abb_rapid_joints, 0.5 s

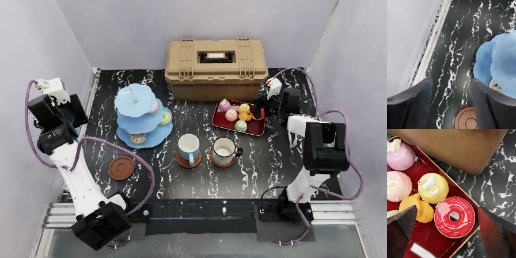R joints -2 99 49 19 -29 -14, 443 -257 85, 78 44 -45, 48 -88 -3, 78. L joints 34 60 67 -38 14 8, 277 443 286, 84 27 -48, 31 -95 1, 49. Camera -184 20 947, 51 2 -86, -1 -100 -3
T_ROB_R: MoveAbsJ [-2.0,99.0,48.7,18.6,-28.7,-13.8], vmax, fine, tool0;
T_ROB_R: g_MoveTo 78.5;
T_ROB_L: MoveAbsJ [34.3,59.7,66.8,-37.6,14.2,7.9], vmax, fine, tool0;
T_ROB_L: g_MoveTo 49.1;

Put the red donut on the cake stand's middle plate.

T_ROB_R: MoveAbsJ [-2.3,98.4,48.2,17.7,-28.9,-14.9], vmax, fine, tool0;
T_ROB_R: g_MoveTo 79.1;
T_ROB_L: g_MoveTo 50.1;
